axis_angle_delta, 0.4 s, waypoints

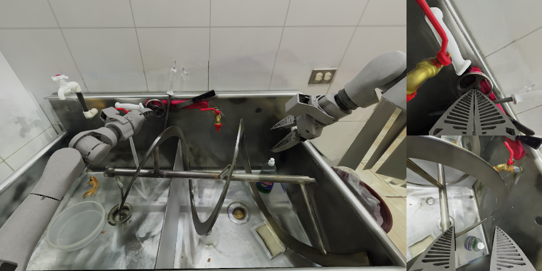R 543 -242 465, 45 35 -82, 89 -23 39, 83. L 742 274 481, 95 -26 -15, 0 -51 86, 0. Base. Camera 52 28 838, 81 0 -58, -1 -100 -1

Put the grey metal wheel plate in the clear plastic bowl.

right position: 0.0 0.0 0.0; gripper: 8.4
left position: 0.6 -0.1 -0.1; rotation: -0.90 0.07 0.44 0.6; gripper: 5.3
base: 0.0 0.0 0.0
